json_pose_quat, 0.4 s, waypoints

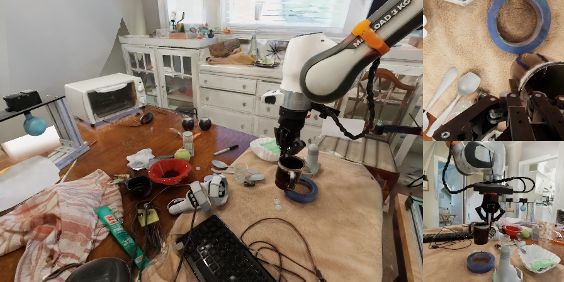R 463 -47 138, -3 5 -100, -72 69 5, 6. Camera 362 531 528, 46 -72 -51, -85 -53 -1
{"arm": {"position": [0.463, -0.047, 0.138], "rotation": [0.002, 0.390, -0.920, -0.028], "gripper": 0.006}}

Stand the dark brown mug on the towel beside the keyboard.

{"arm": {"position": [0.528, 0.054, 0.109], "rotation": [0.013, 0.384, -0.923, -0.032], "gripper": 0.000}}
